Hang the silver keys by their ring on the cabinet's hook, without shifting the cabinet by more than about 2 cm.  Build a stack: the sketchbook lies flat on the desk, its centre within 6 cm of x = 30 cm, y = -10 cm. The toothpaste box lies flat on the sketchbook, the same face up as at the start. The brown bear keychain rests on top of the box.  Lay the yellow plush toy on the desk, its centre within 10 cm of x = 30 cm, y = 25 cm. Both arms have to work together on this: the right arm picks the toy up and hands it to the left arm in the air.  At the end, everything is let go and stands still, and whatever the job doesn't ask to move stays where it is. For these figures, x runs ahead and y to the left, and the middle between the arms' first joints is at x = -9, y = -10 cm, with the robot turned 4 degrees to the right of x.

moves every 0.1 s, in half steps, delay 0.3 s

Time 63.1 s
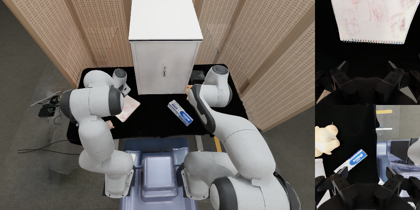C559 R569706373501600500497500400085e565620255 L422755430471594519444500417085e442622331

L495566514
L495550514
L497530512
L497522512
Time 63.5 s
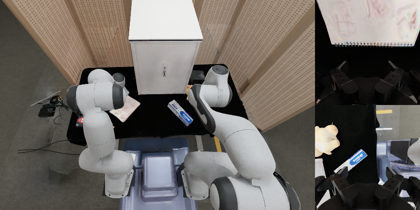C559 R569706373501600500497500400085e565620255 L420766431473594519441499419085e442627340

L499516510
L500516508
L502516508
L502512506
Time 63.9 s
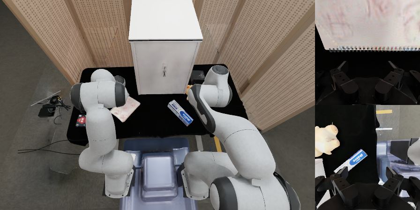C559 R569706373501600500497500400085e565620255 L419774432473595518440499420085e443632345

L502510508
L502508508
L502508508
L502508506
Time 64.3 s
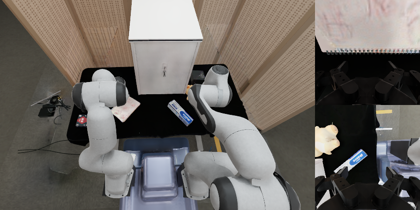C559 R569706373501600500497500400085e565620255 L419776432473595518440499420085e443633347

L502504506
L502502504
L502502504
L502502504
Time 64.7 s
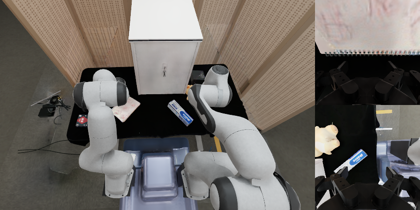C559 R569706373501600500497500400085e565620255 L419778432473595519440499420085e443634348

L502502504
L502502504
L502502504
hold
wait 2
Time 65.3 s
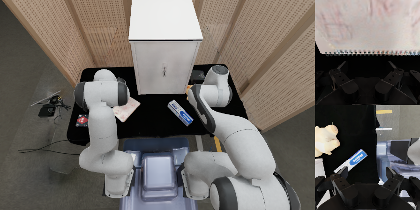C559 R569706373501600500497500400085e565620255 L419778433472594520440499420085e444635349

hold
hold
L506498496
L513492491
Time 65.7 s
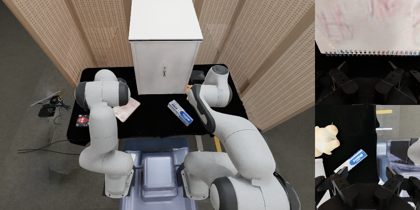C559 R569706373501600500497500400085e565620255 L419778433472594520441499419085e445635349

L519492483
L526492475500498500500
L528496468498496500500
L526498462
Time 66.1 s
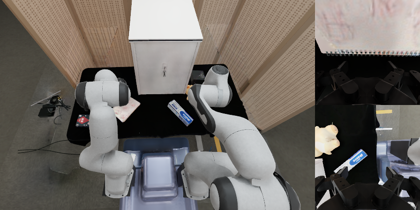C559 R569706373501600500497500400085e565620255 L420778433472594520441500419085e446635349

L527502456498494498500
L529500450498494498500
L536500442496494496500
L542498436496494496500
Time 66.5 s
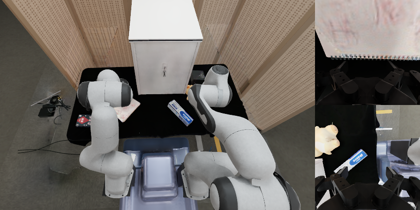C559 R569706373501600500497500400085e565620255 L423778433471593521442500419085e448635348

L546494431494494496500
L546498429494494496500
L546502429494492496500e512474469
L551506421494490496500
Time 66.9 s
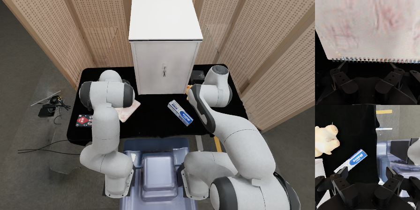C559 R569706373501600500497500400085e565620255 L424778431470593521443500418085e450634348

L551508423494490496500
L551504421494488496500e516474467
L557502411494488496500
L559502415492488496500
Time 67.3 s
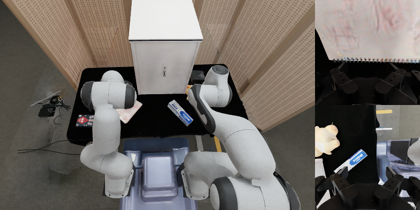C559 R569706373501600500497500400085e565620255 L428778429469593521444501417085e452633346

L551502423492488496500
L500500500500500500500
L500500500
L496500504
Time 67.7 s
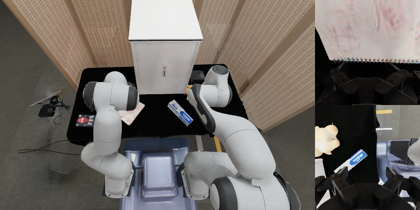C559 R569706373501600500497500400085e565620255 L434778425469593521447502415085e455632344

L494498500
L494498500
L494496492496498500500
L495494484492496500500
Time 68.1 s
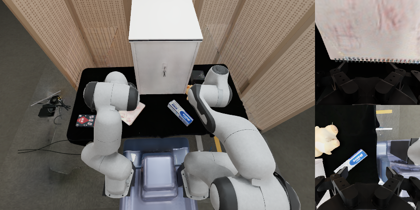C559 R569706373501600500497500400085e565620255 L434778425470593521448502415085e456632344

L499492476492494500500
L504490470490492497500
L510490463490492497500
L517490457490492499500
L521492449490494499500
L523496447492492498500
L530494442492492498500
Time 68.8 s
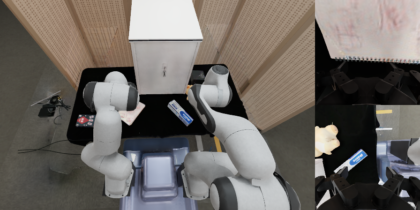C559 R569706373501600500497500400085e565620255 L434778425469593521449502414085e455632344

L532498440492492498500
L534502436492492500500
L532506436492492500500
L532510436492492500500
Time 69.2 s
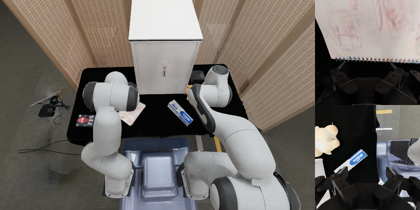C559 R569706373501600500497500400085e565620255 L436777424469593520450502413085e456631343

L528510436492492500500
L530504436492492500500
L528504438492492500500
L532504436492492500500
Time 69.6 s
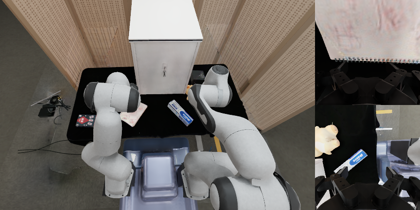C559 R569706373501600500497500400085e565620255 L439778421469593519452502412085e457631342

L536500432492492500500
L538504432492492500500
L540504432492492500500
L538504434492492502500
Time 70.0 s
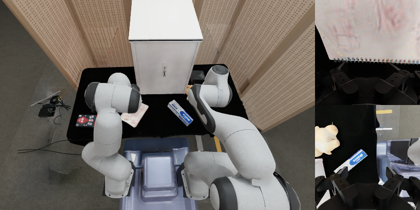C559 R569706373501600500497500400085e565620255 L441778419469593519454502411085e458630341

L540502436492492502500
L542500436492492500500
L542504436492492500500
L540508438492492500500
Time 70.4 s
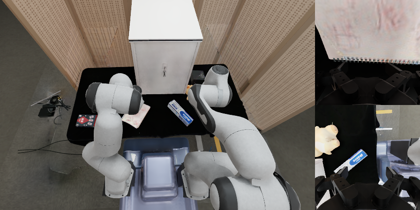C559 R569706373501600500497500400085e565620255 L445778417469593518457503410085e459630340

L540504438490492499500e503484476
L546508435490490499500
L548504435490490499500
L554504429490490499500e504484472
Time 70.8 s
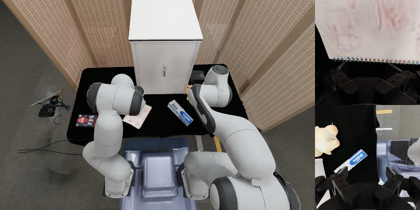C559 R569706373501600500497500400085e565620255 L447778415468593517459503409085e461629339

L561504421490488499500e506482468
L567506418490486499500
L569502414488484499500e506478462
L576502408488484497500
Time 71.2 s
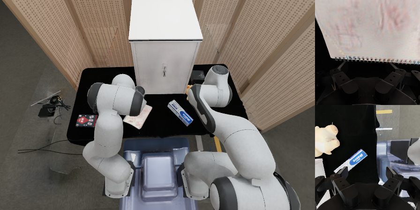C559 R569706373501600500497500400085e565620255 L449778415468593518460504409085e461629338

L574496408488484497500e503474458
L578498404488482497500
L565500416490486499500
L546504427490486497500e502484474
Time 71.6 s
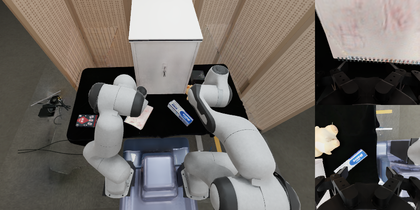C559 R569706373501600500497500400085e565620255 L452778414467593517462504408085e462629338

L547502425490484497500
L544500431492488498500
L540502434492490500500
L540504436490490499500
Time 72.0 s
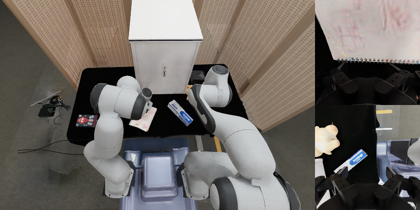C559 R569706373501600500497500400085e565620255 L459778409467593515466503406085e464628335

L542506432490488499500e501488480
L548506427490486499500
L546508431492488500500
L544510435492490500500
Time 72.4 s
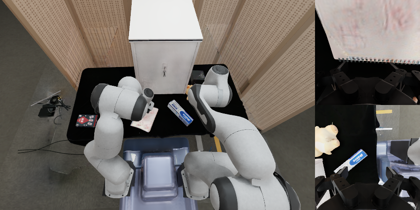C559 R569706373501600500497500400085e565620255 L462778409467593514468503405085e465628335

L548508431490490499500e505490480
L554508427490488499500
L552510431490490497500
L542512436490494497500
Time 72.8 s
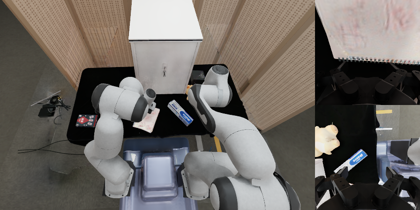C559 R569706373501600500497500400085e565620255 L465778407466593513472503404085e466628334

L536516440490494497500
L540512436490494499500e507494486
L542514432490494497500
L544510435490494499500
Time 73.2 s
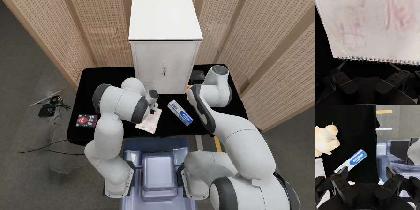C559 R569706373501600500497500400085e565620255 L468778405466593512476503403085e467627333

L546510433490494499500e507492482
L548508433490494499500
L542508436490496499500
L534510442490496497500
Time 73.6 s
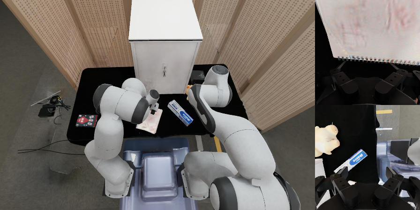C559 R569706373501600500497500400085e565620255 L470778404466593511477503403085e467627333

L525510445490498497500
L523510445490498497500
L500500500500500500500
hold
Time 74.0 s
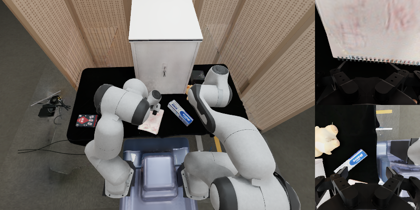C559 R569706373501600500497500400085e565620255 L473778402465593511479503402085e468627332

hold
L500498496
L500498496
L500496494
L498494494
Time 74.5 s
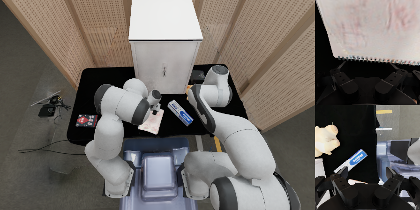C559 R569706373501600500497500400085e565620255 L473778402465593511479504402085e468627332

L498492492
L499490490
L499490490
L499490490
L499490490
L499490490
L499490490
L499490490
L499490490
L499490490
L499490490
L499490490
R496512508500508500500 L492472496
R489522515500514500500 L484456499
R480540529500524500500 L484428501
R474554540500532500500 L480404497
R472558538500532500500 L483398489
R472562540498534502500 L473392476494498500500
R474562540500536502500 L462392462494496496500
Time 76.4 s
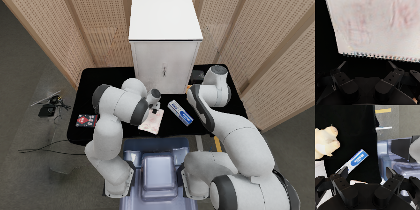C559 R568707374501600500493500400085e565620256 L472776404466593512480505402085e467626331

R475562543500536502500 L453396451492492494500
R475562543500536502500 L434418432491486489500
R475560543500536502500 L421440419489480485500
R473560544500536502500 L409460410489476481500
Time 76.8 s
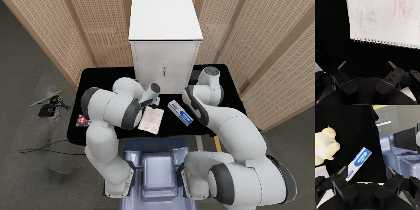C559 R564714379501600500477500403085e564617264 L471763407465593514482508402085e460621324

R480544537500528502500 L429474418489482483500
R480544539500528502500 L431482418491482483500
R477542543500530502500 L435488418493480482500
R475546547500534502500 L427492417493476478500
